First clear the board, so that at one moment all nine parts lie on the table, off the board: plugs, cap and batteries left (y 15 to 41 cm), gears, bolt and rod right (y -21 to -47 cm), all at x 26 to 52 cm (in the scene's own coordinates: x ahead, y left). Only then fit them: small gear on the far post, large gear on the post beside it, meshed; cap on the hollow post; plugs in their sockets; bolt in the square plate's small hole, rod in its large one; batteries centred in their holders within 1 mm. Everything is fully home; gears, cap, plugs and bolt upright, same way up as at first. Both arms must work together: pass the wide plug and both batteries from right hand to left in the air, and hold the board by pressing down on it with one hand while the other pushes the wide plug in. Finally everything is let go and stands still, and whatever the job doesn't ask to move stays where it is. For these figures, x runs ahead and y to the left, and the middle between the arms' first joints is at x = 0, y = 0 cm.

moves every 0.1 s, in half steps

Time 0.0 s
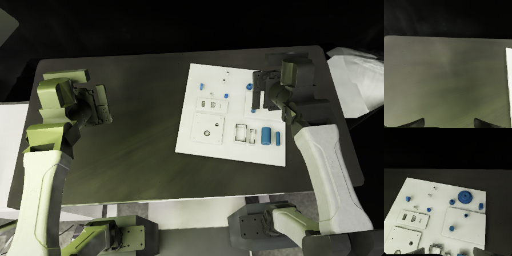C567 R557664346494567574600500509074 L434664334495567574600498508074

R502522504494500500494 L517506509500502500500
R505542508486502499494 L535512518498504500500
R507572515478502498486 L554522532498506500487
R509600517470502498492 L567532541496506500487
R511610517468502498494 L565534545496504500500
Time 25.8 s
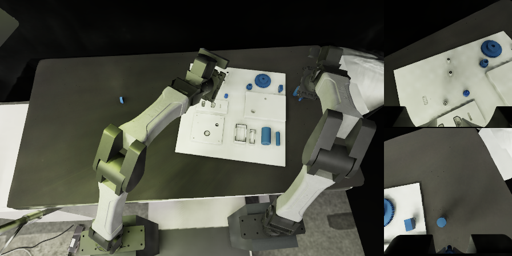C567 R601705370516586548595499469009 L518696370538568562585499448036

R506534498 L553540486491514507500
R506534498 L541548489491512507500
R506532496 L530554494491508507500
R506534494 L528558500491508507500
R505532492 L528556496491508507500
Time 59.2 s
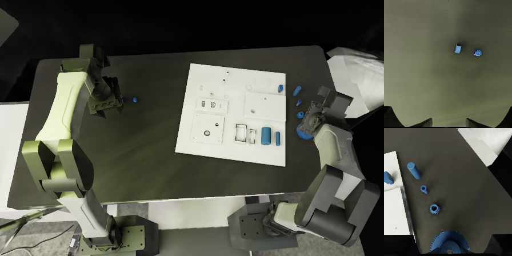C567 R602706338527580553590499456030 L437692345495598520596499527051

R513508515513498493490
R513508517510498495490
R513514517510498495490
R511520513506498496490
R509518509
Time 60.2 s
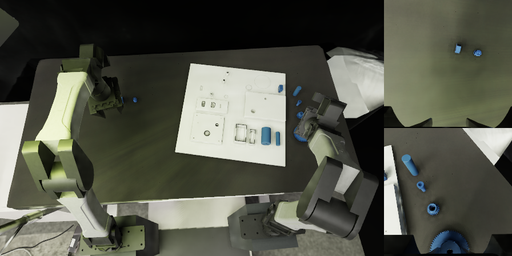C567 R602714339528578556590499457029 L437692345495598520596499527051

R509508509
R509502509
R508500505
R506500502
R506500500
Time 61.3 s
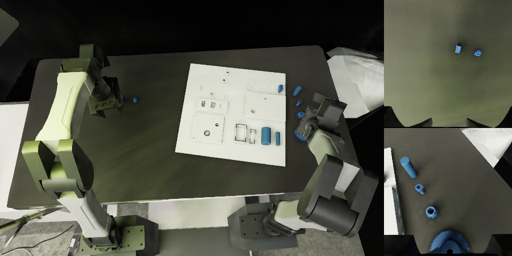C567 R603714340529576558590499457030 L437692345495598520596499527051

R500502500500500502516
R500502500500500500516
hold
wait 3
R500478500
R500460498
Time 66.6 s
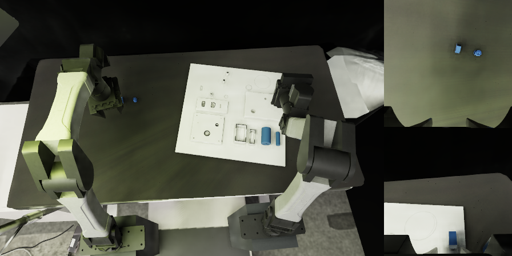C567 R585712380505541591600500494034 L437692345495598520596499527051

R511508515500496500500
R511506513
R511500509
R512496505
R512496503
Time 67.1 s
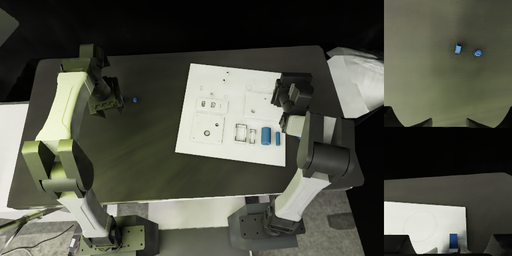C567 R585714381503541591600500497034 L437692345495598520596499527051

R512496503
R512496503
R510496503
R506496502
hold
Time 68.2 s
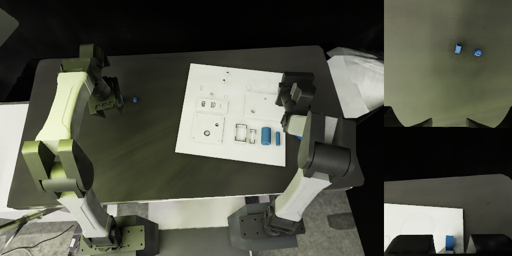C567 R586713382503541591600500496009 L437692345495598520596499527051

R500502498500500500491
R500502500500500500491
R500502500500500500491
R500480498 L524496498498494500500
R500460498 L548494495496488498500
R485442491 L571490491492480495493
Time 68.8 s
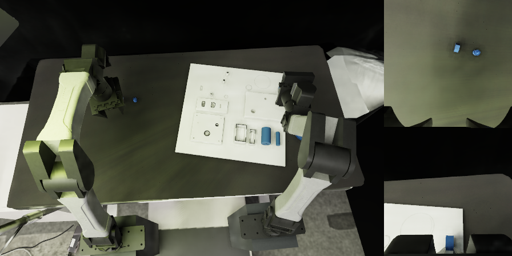C567 R586713382503541591600500497009 L440692344495598519595499530048

R469424482500496500491 L591486490490476495493
R458416477502494500491 L593484493490470495500
R438440466502488500491 L575492495490470497500
R421476452498486502491 L555504492486472497500
R414508438492484503491 L543510491486474499500
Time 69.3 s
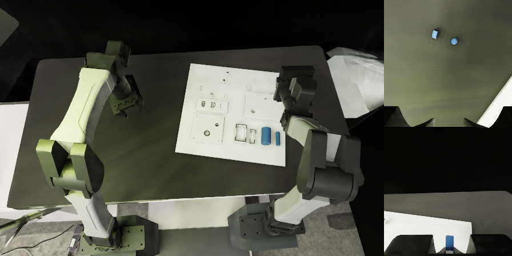C567 R577699379498536593600499503009 L456688343497599516591496542043

R413520432490484503491 L541508493486476499496
R416508436494486502491 L544504495488480499500
R420496442498486502491 L546502497490482499500
R420490444500486502491 L542504495490482501500
R422492444500488502491 L541506493490482501500
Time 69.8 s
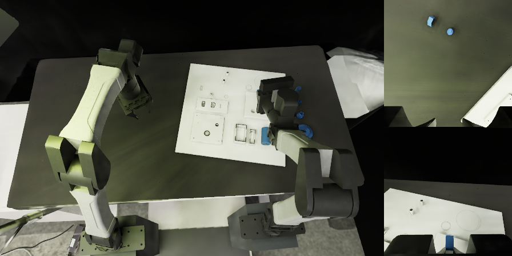C567 R560701368485538591599499517009 L464686342497599512586497551039

R424496442500490502491 L538508495490484501500
R424498442500490504491 L536510495490484501500
R426498443500490504491 L536508497492484499500
R430496447500490504491 L536508497492486499500
R430494447502490502491 L534508496492488499495
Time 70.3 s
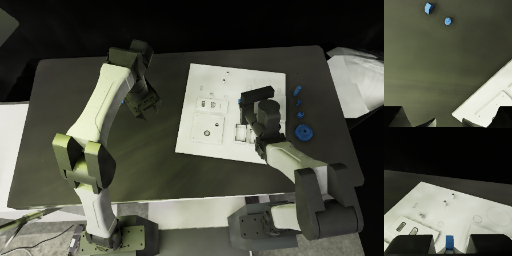C567 R543701359473538589596499529009 L470686341497600509581497558038

R430494447502490502491 L532510496492490499495
R430498445502492502491 L530512494492490499500
R432496445500492504491 L525516494492492501500
R434496447502492504491 L521516493494494502500
R436494447502494504491 L519518493494498502500
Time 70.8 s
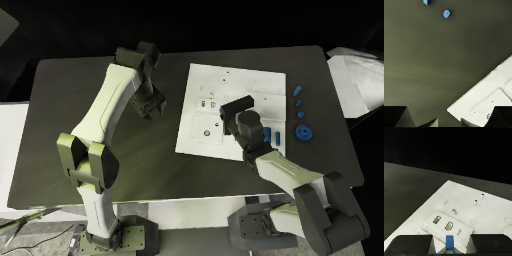C567 R526700349462537585591499541009 L474686340497600507579498562034

R436498447500494502491 L517520491
R436496447500492502491 L515522491
R437496449502494504491 L513522489
R440498448500494504491 L513518493
R438498447500494504491 L514514495
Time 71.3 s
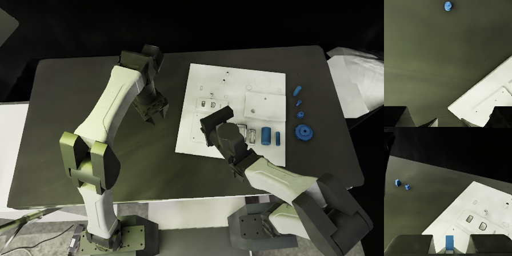C567 R510700339453536580586499551009 L475688337496600505579500562034

R439498452502494504491 L514510497
R437498453502494502491 L512508499
R435498457502494502491 L510506499
R433496459500494502491 L508502501
R426486473502494506491 L508500501
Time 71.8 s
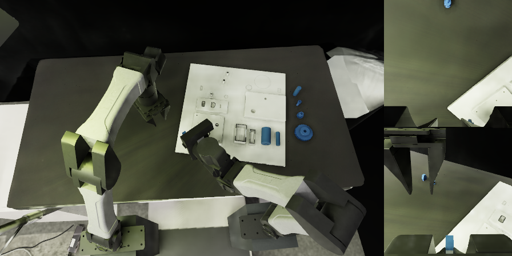C567 R497701329445537575580498560009 L476689337496600504579501562034

R421480484503494508491 L506500500
R436484493504496506491 L506500500
R451486513502500506491 L506500500
R464486528502504506491 L504500500
R467486536502506506491
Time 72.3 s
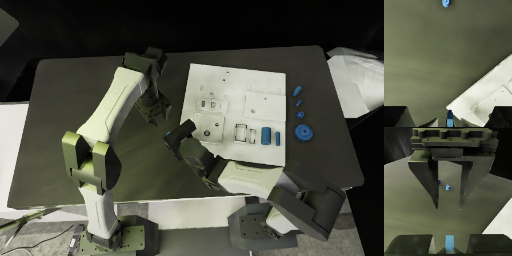C567 R483700328441536572577498564009 L477689337496600505579500562034

R472486530502504506491
R480488527502504504491
R484490523
R485490519
R487492517
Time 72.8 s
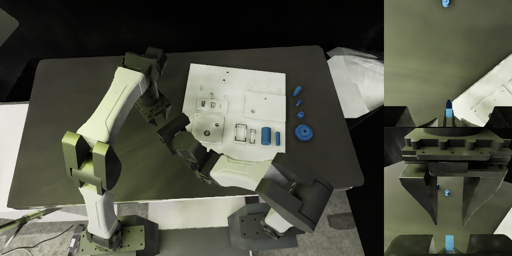C567 R480700333441535573578499563009 L477689337496600505579500562034

R487492517
R487492517
R489492513
R491492507
R496492504
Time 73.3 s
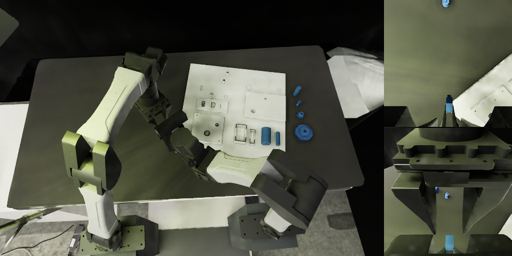C567 R478700335441535573578499563009 L477689337496600505579500562034

R498494502
R498494502
R498494502
R498494502
R498496502
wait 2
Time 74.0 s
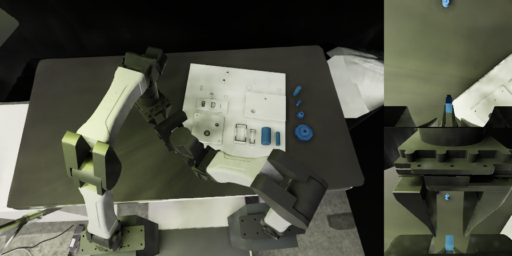C567 R478699335441534573578499563009 L477689337496600505579500562034

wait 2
L498512502
L496524504500498500500
L496534504
L496532506
L499526510
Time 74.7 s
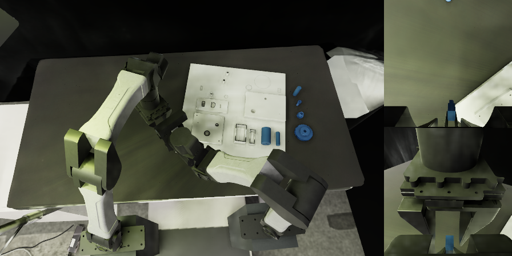C567 R478699335441534573578499563009 L477695336495600502579502562034

L501516512506498496500
L501512512506498496500
L499512510506498498500
L499512510
L497512510
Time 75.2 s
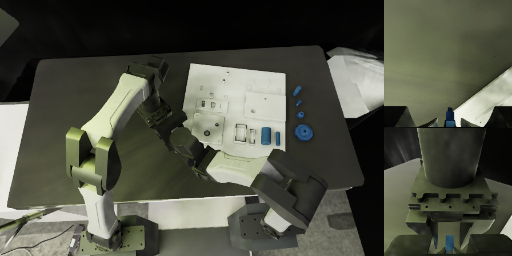C567 R478699335441534573578499563009 L477698337496600503579501562034

L497508510
L497502508
L498498506
L498498504
L498498504
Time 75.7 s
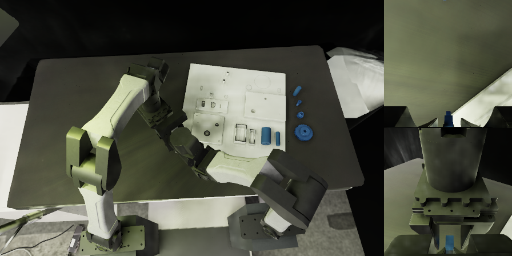C567 R478699335441534573578499563009 L477700337496600505579500562034

L498496504
L498496504
L498496502
hold
hold
hold
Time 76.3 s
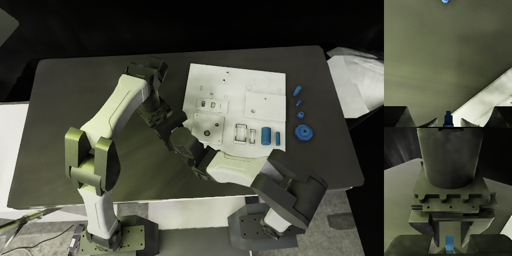C567 R478699335441534573578499563009 L477699338496600506578499562034

hold
hold
L500502498498500500466
L500502498498500500466
L500502500500500500480
L500502500500500500491
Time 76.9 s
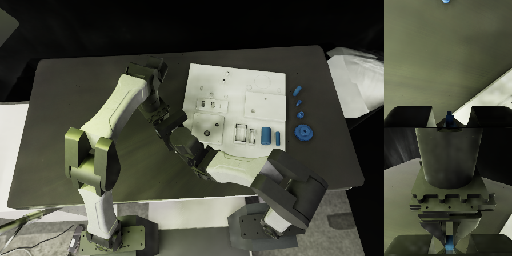C567 R478699336442534574578499562009 L477699338496600506578500562010

L500502500500500500491
L500502500500500500491
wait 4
R500498500500500500519
R500498500500500500519
R500498500500500500518
hold
hold
hold
R511500483 L487494515
R523500464 L476490528
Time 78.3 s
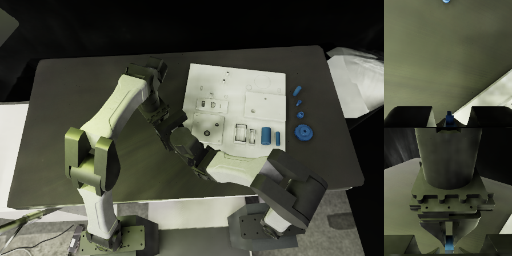C567 R478700335442535573578499562028 L476699338496600506578499563010

R544496447 L453486543
R561490436498504500500 L438490554496504500491
R558488444498506500500 L439502542492508501491
R573496463492514497506 L438510532488510501491
R588512478486522493506 L440510522486514499491
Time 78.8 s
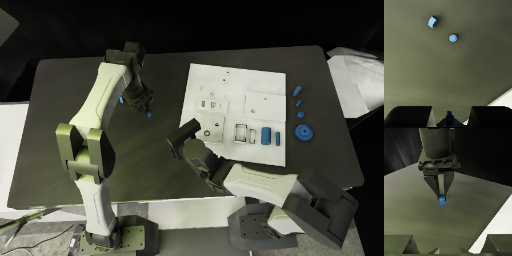C567 R485694327441531575579501562030 L464695349497600509576497565010

R607524484481528489505 L436508526486514499491
R585530488483524487500 L461508517488514499491
R591534486481524487506 L455514517490512499491
R595538483479526484506 L449518516490512497491
R612536480479528484500 L440522526492514497491
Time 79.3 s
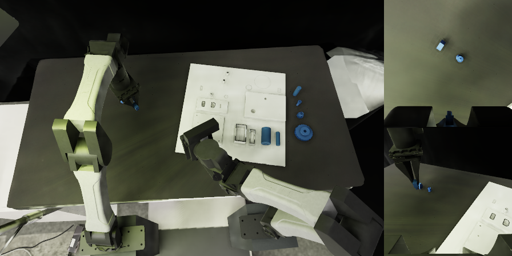C567 R499692326451537579586504551041 L454695354498600507578498562010

R618532480479532486505 L440528532492512497491
R618536478477532486505 L438532530492512497491
R618542476475530484500 L446536524492512497491
R618548474473530482500 L465540514490512497491
R618550470473530484500 L480542505490512497491
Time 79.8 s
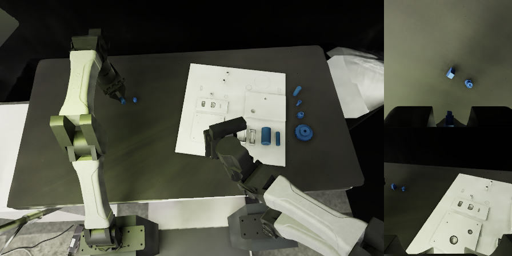C567 R520690326469543585595507531046 L440698362499600507580496560010

R615550468473528484500 L488544501490510497491
R615552468471528484500 L494544502490508497491
R611552466471526486500 L498546502490506497491
R605552465471524486500 L500548504490506499491
R599548463471522488500 L502546504492506499491
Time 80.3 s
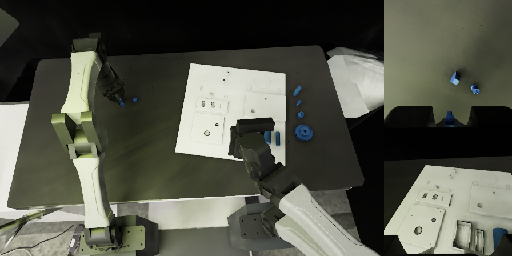C567 R539691325488551585599506511046 L439703362500600504581498559010

R597548463471522490500 L502542506494504500491
R595546463473520490500 L500542506494504500491
R591544464473518490500 L500546504494504500491
R582542468474516492500 L502552502494504500491
R566540471474512492500 L502552500494504500491
